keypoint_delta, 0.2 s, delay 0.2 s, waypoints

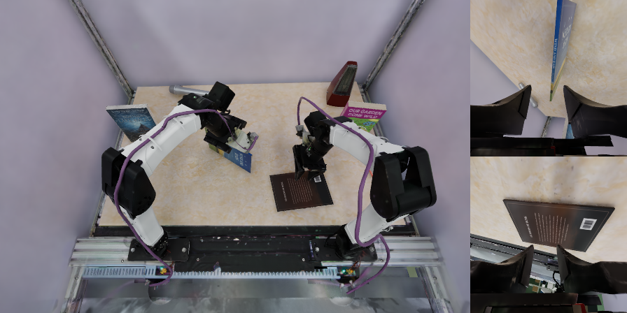R 218 785 349, -22 97 -3, 97 23 7, 44. L -62 680 467, 32 92 21, -51 36 -78, 63. Camera 863, -3 87 48, 100 4 0

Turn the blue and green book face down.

R500499500494499499503501499 L502507510499494469503514462
